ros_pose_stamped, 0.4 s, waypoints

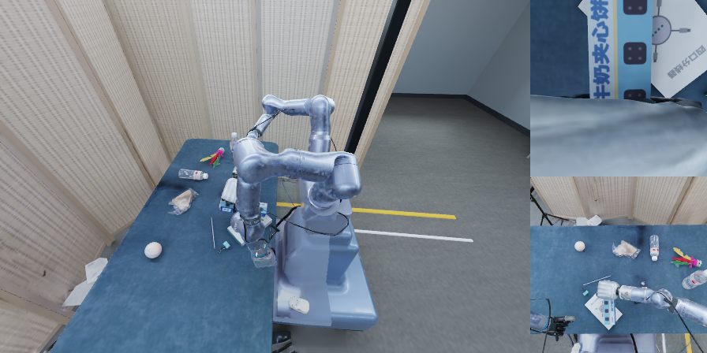R 359 40 115, -7 -12 -99, -5 99 -12, 49, tips -17 96 111, -35 138 128, -33 76 79, -49 76 68, -62 75 55. L 225 217 98, 34 -84 -42, -16 39 -91, 74, tips 8 82 126, 23 144 140, 30 74 94, 41 75 75, 56 74 64. Camera 164 631 852, 7 -73 -68, -100 -9 0
right_pose: {position: {x: 0.3590, y: 0.0403, z: 0.1155}, orientation: {x: 0.022, y: -0.997, z: 0.061, w: 0.038}}
right_gripper: {position: 0.0495}
right_thumb: {thumb_x: -0.0174, thumb_y: 0.0964, thumb_z: 0.1109}
right_index: {index_x: -0.0349, index_y: 0.1383, index_z: 0.1279}
right_middle: {middle_x: -0.0335, middle_y: 0.0761, middle_z: 0.0794}
right_ring: {ring_x: -0.0488, ring_y: 0.0763, ring_z: 0.0684}
right_little: {little_x: -0.0623, little_y: 0.0749, little_z: 0.0554}
left_pose: {position: {x: 0.2250, y: 0.2167, z: 0.0975}, orientation: {x: -0.160, y: 0.828, z: -0.527, w: 0.101}}
left_gripper: {position: 0.0741}
left_thumb: {thumb_x: 0.0080, thumb_y: 0.0816, thumb_z: 0.1263}
left_index: {index_x: 0.0233, index_y: 0.1441, index_z: 0.1396}
left_middle: {middle_x: 0.0298, middle_y: 0.0738, middle_z: 0.0944}
left_ring: {ring_x: 0.0412, ring_y: 0.0752, ring_z: 0.0749}
left_little: {little_x: 0.0564, little_y: 0.0738, little_z: 0.0642}

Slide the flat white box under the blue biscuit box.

right_pose: {position: {x: 0.3288, y: 0.0874, z: 0.0865}, orientation: {x: 0.108, y: -0.987, z: 0.014, w: 0.122}}
right_gripper: {position: 0.0356}
right_thumb: {thumb_x: -0.0175, thumb_y: 0.0961, thumb_z: 0.1113}
left_pose: {position: {x: 0.2250, y: 0.2787, z: 0.1114}, orientation: {x: -0.164, y: 0.828, z: -0.526, w: 0.103}}
left_gripper: {position: 0.0806}
left_thumb: {thumb_x: 0.0080, thumb_y: 0.0822, thumb_z: 0.1259}
left_index: {index_x: 0.0233, index_y: 0.1432, index_z: 0.1396}
